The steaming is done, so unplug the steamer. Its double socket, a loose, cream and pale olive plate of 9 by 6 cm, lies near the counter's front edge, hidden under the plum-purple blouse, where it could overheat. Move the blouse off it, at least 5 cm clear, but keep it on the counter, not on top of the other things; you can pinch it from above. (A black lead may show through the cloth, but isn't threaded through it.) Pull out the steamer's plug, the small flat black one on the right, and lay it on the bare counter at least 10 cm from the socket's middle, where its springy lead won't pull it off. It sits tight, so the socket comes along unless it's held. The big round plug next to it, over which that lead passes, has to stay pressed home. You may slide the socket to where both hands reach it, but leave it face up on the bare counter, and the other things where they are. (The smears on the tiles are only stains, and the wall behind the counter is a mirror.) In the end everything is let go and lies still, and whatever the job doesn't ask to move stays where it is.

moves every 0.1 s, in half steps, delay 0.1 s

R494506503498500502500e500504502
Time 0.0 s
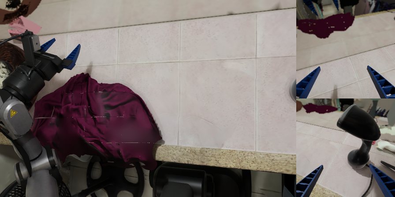C570 R553658235473554580595499533101e545639123 L373659314524556579595501470101e346659211

R481520506497498506500e503514508
R459538513493494513500e504530518
R436554519490492519500e505546528
R412562526487488524500e507558540
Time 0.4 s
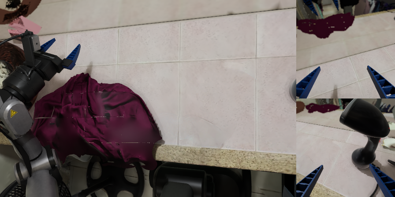C570 R547663237468556577594507534101e545643126 L373659314524556579595501470101e346659211

R389566529485484526500e506564550
R371562533485480524500e503568560
R355556531485476524500e502570572
R342546528484472520500e499568581
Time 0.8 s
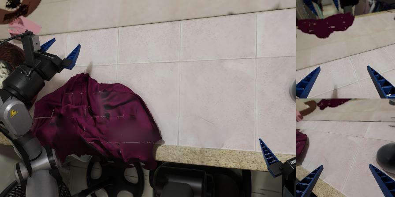C570 R525677242451557565587527541101e546656136 L373659314524556579595501470101e346659211

R337536521484470516500e496564589
R339522514487470512500e493558593
R344512506489472507500e489550594
R353504497492472503500e487540594
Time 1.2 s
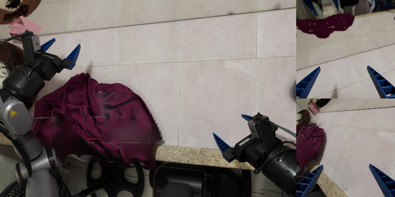C570 R493685246434559547575542552101e545668154 L373659314524556579595501470101e346659211

R370498489496472498500e484532590
R388494485496476496500e483524584
R406492485497480494500e484516574
R426492484501484494500e487510560
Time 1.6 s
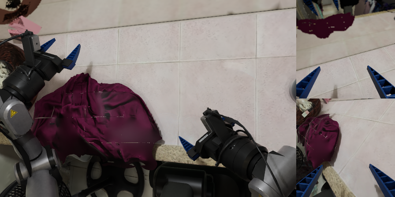C570 R469686243429562533566544561101e542674170 L373659314524556579595501470101e346659211

R448494488504488496500e488506540
R469496491502492498500e493504523
R487498495e497502510
hold
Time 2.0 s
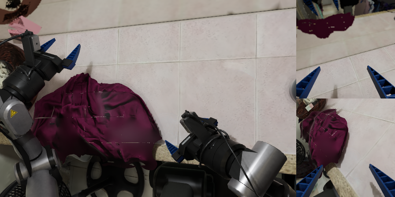C570 R460685241428564528563542566101e540675178 L373659314524556579595501470101e346659211

hold
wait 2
R496500502e498502502
R487500506498498504500e495502511
R475498513495494509500e490504521
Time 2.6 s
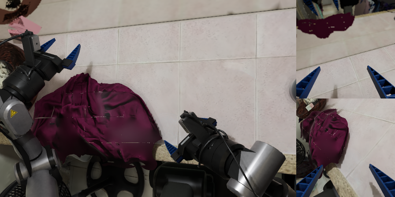C570 R459685241428564528562542566101e540675180 L373659314524556579595501470101e346659211

R462498520493490513500e486504534
R451496526494488515500e481504542
R441496527492488517500e476504551
R429496530490486519500e472500558
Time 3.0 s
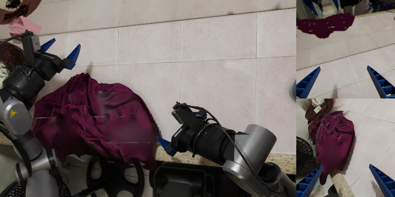C570 R451684245421558519553550568101e537676187 L373659314524556579595501470101e346659211

R421498533490484517500e467496566
R417500534488482517500e462492573
R413500532488482515500e458488575
R411506532487484512500e454482576
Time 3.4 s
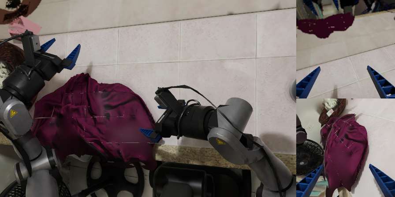C570 R435684252412548505538562569101e530675200 L373659314524556579595501470101e346659211

R409508533489486509500e452476576
R413514534491488505500e450470574
R417522534492490501500e448464572
R424526537494492497500e447458566
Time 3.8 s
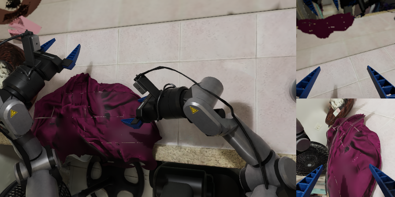C570 R417687258410542493527569567101e520670214 L373659314524556579595501470101e346659211

R434530540497494492500e447456562
R443532545499498490500e448454554
R453534548501502490500e451454548
R466532552505504487500e454454539
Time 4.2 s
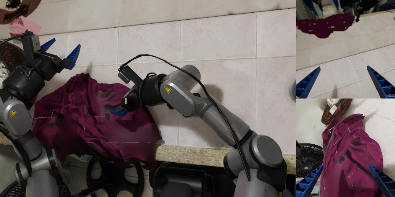C570 R404693266412546490529570566101e510662226 L373659314524556579595501470101e346659211

R478530553507504487500e457456533
R484522552509504489500e461458529
R492520551509506489500e466464522
R495514545507506489500e472470515
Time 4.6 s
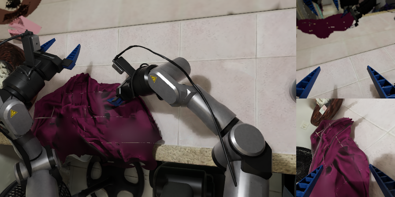C570 R399699277416554494536564568101e502653233 L373659314524556579595501470101e346659211

R498508532505504491500e479478510
R498502520504502496500e489486507
R499500510e498496502
hold
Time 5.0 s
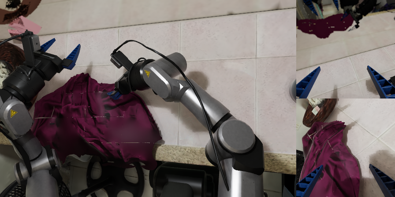C570 R399701282418558498541560569101e498649235 L373659314524556579595501470101e346659211

hold
hold
hold
R502502500500502502475
R504504496500500502475
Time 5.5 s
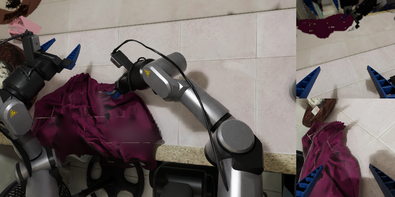C570 R398700283418558498541560569096e497649235 L373659314524556579595501470101e346659211

R507506495500500500485
R508504497
R508506497
R508508497
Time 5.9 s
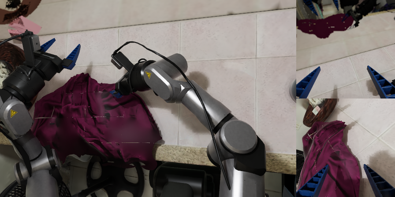C570 R399701282418557498540560569077e499650234 L373659314524556579595501470101e346659211

R508508497
R508506497
R508506497
R507508495
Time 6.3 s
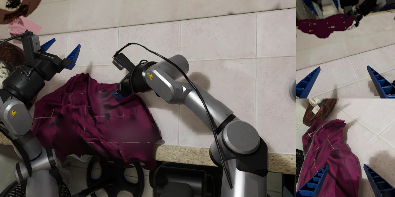C570 R400702281418557498540560569077e500651234 L373659314524556579595501470101e346659211

R507508495
R510508497e516496502
R508506497e516494502
R510506497
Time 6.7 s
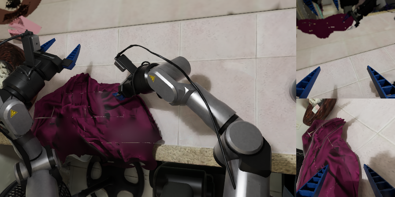C570 R401703280418557498540560569077e502651234 L373659314524556579595501470101e346659211

R506502495
R508506497
R508508497
R508508497
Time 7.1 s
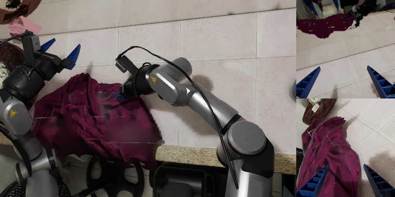C570 R402703279418557498540560569077e504651234 L373659314524556579595501470101e346659211

R507506495
R507506495
R508506497
R508506497
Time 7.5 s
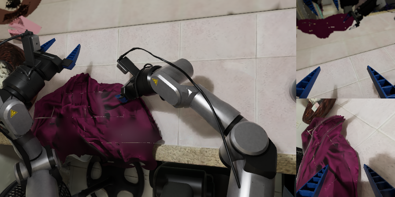C570 R403704278418557498540560569077e505652233 L373659314524556579595501470101e346659211

R506508497
R502510498
R500510496
R500510496
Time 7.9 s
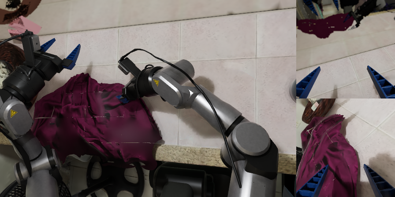C570 R403705278418557499541560569077e506652233 L373659314524556579595501470101e346659211

R499508494
R497508494
R497508494
R497510494
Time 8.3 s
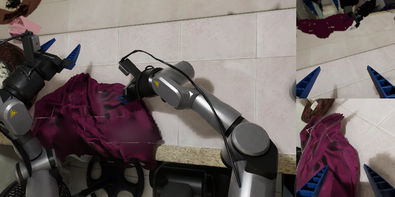C570 R403706277418557499541560569077e506653233 L373659314524556579595501470101e346659211

R497510494
R497510494
R500508496
R500508496
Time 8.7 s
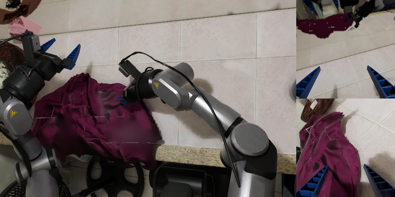C570 R402707276418557499541560569077e505654232 L373659314524556579595501470101e346659211

R499510494
R497510494
R497508494
R497508494500502500500
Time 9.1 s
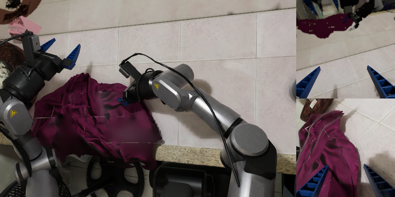C570 R402709275418557499541560569077e505654232 L373659314524556579595501470101e346659211

R499510494
R502508496
R502508500
R502508498
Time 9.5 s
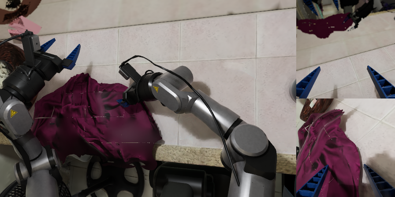C570 R401710274418557499541560569077e505655232 L373659314524556579595501470101e346659211

R500510496
R497510494
R497510494
R500510496
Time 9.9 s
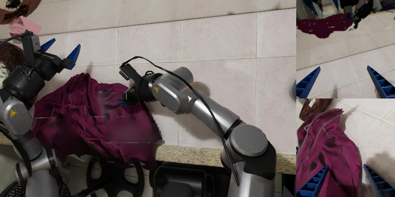C570 R401711274418557499541560569076e505655231 L373659314524556579595501470101e346659211

R500500500
hold
hold
hold
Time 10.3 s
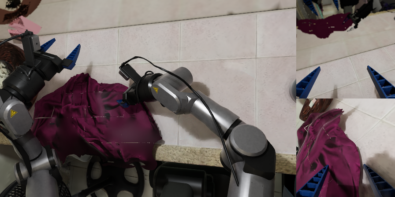C570 R401711274418557499541560569076e505655231 L373659314524556579595501470101e346659211

R500502500500500500460
R500500500500500500460
R500498500500500500460
R500496500500500500460
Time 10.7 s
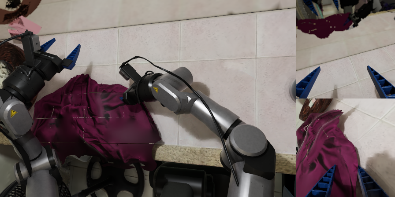C570 R401711274418557499541560569039e505655231 L373659314524556579595501470101e346659211

R500496498502500500467
R502498500502500500471
R502498502500500500471
R502498502500500500471
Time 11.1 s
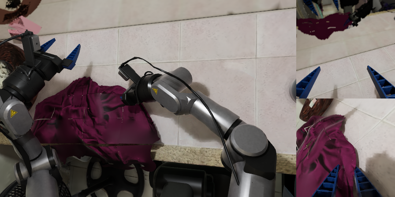C570 R401710274418557499541559569029e505655231 L373659314524556579595501470101e346659211

R500496502
R500494502
R504478504
R507462505
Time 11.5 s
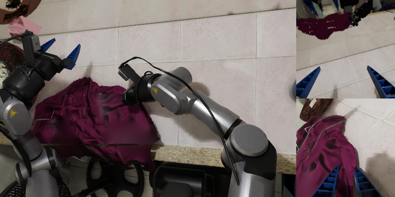C570 R401709274418557499541560569029e506654232 L373659314524556579595501470101e346659211

R513430509
R519406512
R526400517
R530406519
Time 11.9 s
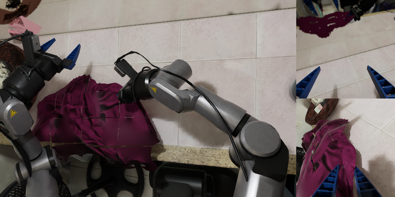C570 R404695275418558499541560569029e511648234 L373659314524556579595501470101e346659211

R519444512
R507478507
hold
hold
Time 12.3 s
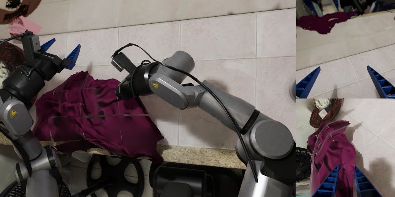C570 R407686277418558500541559569029e515643236 L373659314524556579595501470101e346659211

hold
hold
R504500502498502500490e506504497
R519506508498508500490e515508492
R538514516498516498490e533514486
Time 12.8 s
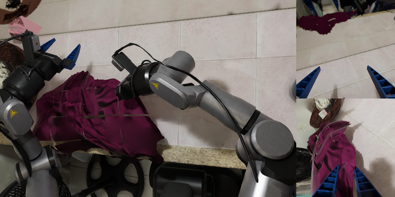C570 R408686277418558500542560568029e516644235 L373659314524556579595501470101e346659211

R557520522495522494490e546518479
R573522526495528494490e555520472
R586522530498532496490e564522462
R596522529499536494485e569522456
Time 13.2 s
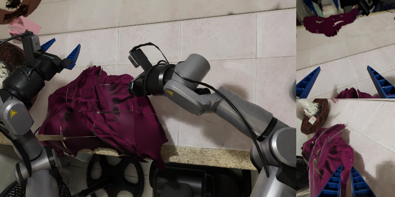C570 R420690282421560512555560558015e525647231 L373659314524556579595501470101e346659211

R602516529499538494486e569518452
R601510525502538498487e569512448
R601504521504536498488e566508444
R594500513506534497490e558504447
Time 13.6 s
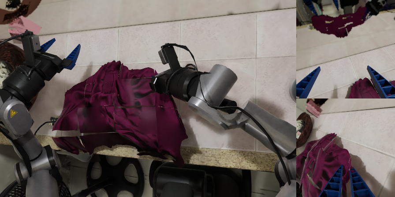C570 R441693287430563533571558541013e538650221 L373659314524556579595501470101e346659211

R582494511506530499490e549500452
R565494505506522499490e540498459
R549494503504516500490e529498469
R528494501502510500490e516498482
